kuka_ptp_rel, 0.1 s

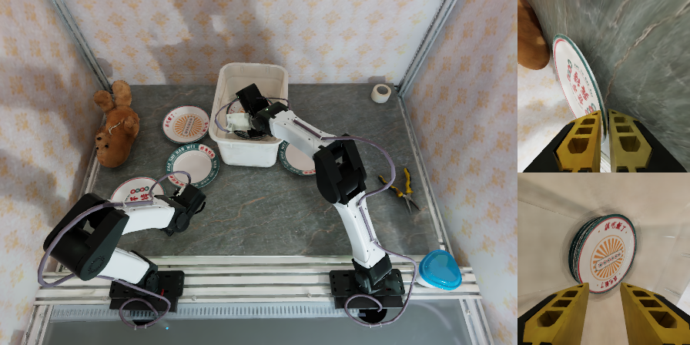R joints 35 132 112 -33 16 -70, 504 5 114, 63 12 -77, 76 12 64, 40. L joints -29 83 24 -28 -46 6, 210 314 24, 40 59 -70, -41 -57 -72, 8. Camera -170 -5 946, 50 0 -87, -1 -100 0

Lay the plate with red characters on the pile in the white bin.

R: PTP_REL {A1 0.06, A2 -0.85, A3 1.05, A4 -1.40, A5 0.51, A6 -0.04}
R: GRIP(39.6)
L: PTP_REL {A1 0.00, A2 -0.86, A3 0.30, A4 -1.06, A5 0.06, A6 0.06}
L: GRIP(0.0)
